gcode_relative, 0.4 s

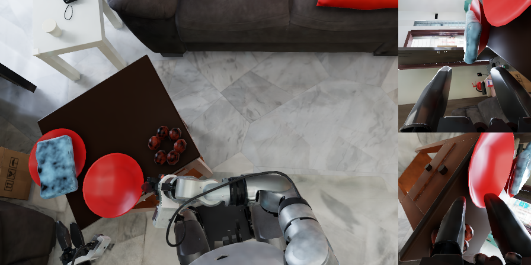R 240 142 827, 27 65 -71, 28 65 70, 22. L 211 379 826, 97 20 -12, -12 -1 -99, 49. Camera 137 -56 1615, 24 4 -97, -30 -95 -12

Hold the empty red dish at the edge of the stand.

T1 G91 G1 X7.6 Y28.8 Z-31.2 A0.1 B0.0 C0.0 S22.3
T2 G91 G1 X0.0 Y0.0 Z0.0 A0.0 B0.0 C0.0 S48.7
